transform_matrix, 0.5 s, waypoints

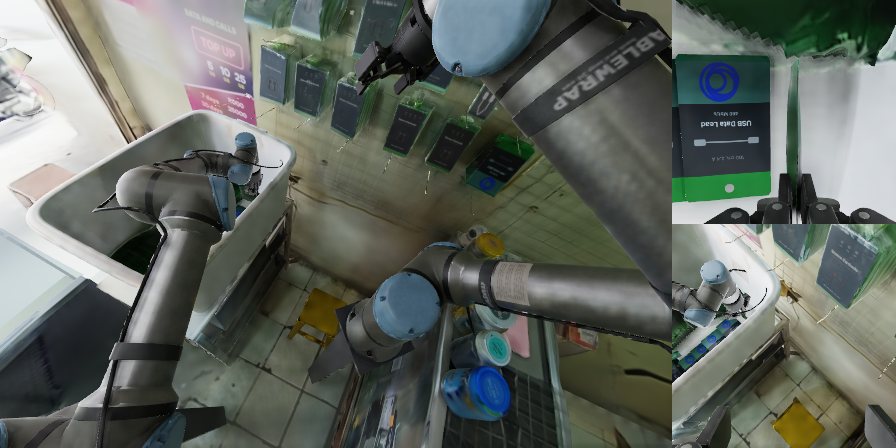R 370 -353 435, 48 3 -88, 2 -100 -2, 88. L 763 -141 -251, 6 -4 -100, 76 -65 7, 9. Camera -59 -40 663, 49 -36 -80, -37 -91 19
right matrix: 0.878 0.025 0.478 0.370 0.014 -1.000 0.026 -0.353 0.479 -0.016 -0.878 0.435; gripper: 0.088
left matrix: 0.652 0.756 0.056 0.763 0.758 -0.651 -0.044 -0.141 0.003 0.071 -0.997 -0.251; gripper: 0.009

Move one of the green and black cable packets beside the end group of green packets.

left matrix: 0.695 0.719 0.000 0.751 0.719 -0.695 0.002 -0.126 0.001 -0.001 -1.000 -0.186; gripper: 0.000
